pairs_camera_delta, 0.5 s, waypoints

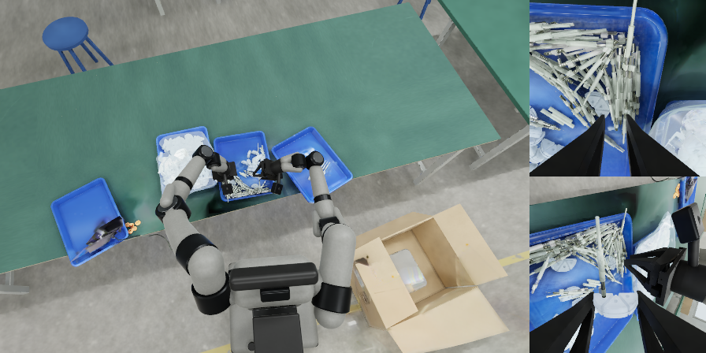R -28 -4 1262, -76 32 57, -65 -24 -72, 39. L -168 12 1336, 2 42 91, -98 20 -7, 20. Camera 1284, -1 -39 -92

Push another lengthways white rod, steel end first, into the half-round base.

R: position x=+0 y=+0 z=+0 grip=-39 | L: position x=-1 y=+5 z=+6 rotation rx=-0.2 ry=+0.1 rz=+0.0 grip=-13
